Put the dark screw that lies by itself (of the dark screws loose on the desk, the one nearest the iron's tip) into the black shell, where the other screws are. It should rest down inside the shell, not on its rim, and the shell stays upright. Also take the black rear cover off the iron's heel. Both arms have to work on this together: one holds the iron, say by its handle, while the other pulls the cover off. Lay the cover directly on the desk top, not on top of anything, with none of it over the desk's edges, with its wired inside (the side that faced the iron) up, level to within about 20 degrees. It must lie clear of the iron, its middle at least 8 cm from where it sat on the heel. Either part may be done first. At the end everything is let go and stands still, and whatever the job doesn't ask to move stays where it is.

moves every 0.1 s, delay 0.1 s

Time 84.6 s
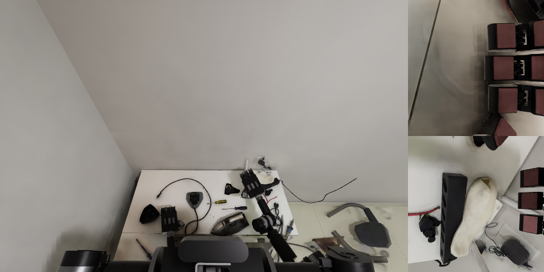C547 R577813416429556542547493588066e620778279 L441850371556553563580483443007e420775253

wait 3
L500499500
L500497500
L500495500
L500495500
L500497499
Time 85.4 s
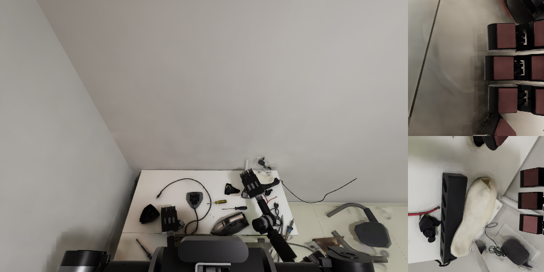C547 R577813416429556542547493588066e620778279 L441848371556553563580483443007e420775253

hold
hold
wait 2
L500498500
L499496500
L499493500500500499500
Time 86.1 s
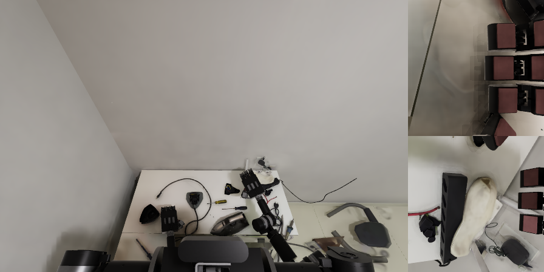C547 R577813416429556542547493588066e620778279 L441847371557553563580483443007e419775251

L499491501500500498500
L498489500501500498500
L497486500501500498500
L493485501500500497500
L489485502501501496500e485502489
